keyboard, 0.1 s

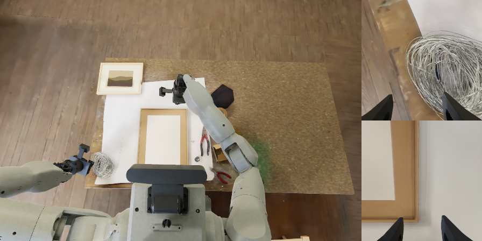R -15 1166 558, -18 98 1, 0 -1 100, 36. L -461 1200 230, 14 91 38, 93 0 -37, 49. Camera 1284, 0 94 35, 100 0 0

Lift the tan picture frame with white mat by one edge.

R> a5 f9 x1 L> d6 r1 w4 k1 l2
